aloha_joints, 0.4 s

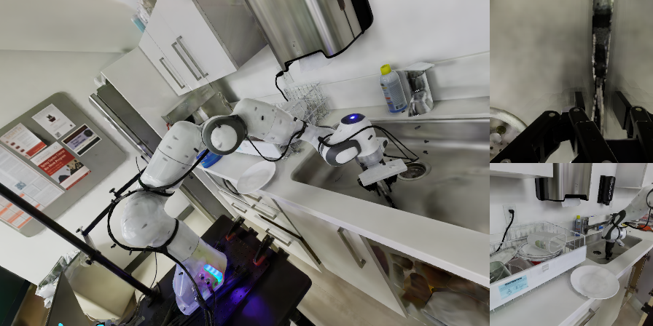R joints -15 68 -9 -80 17 147 -80, 633 -264 -133, 0 1 -100, -72 69 1, 35. Camera 82 -744 615, 31 85 -43, 66 -51 -55
[-0.256, 1.178, -0.156, -1.399, 0.298, 2.562, -1.397, 0.40]

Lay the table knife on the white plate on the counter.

[-0.253, 1.180, -0.156, -1.400, 0.295, 2.565, -1.394, 0.40]
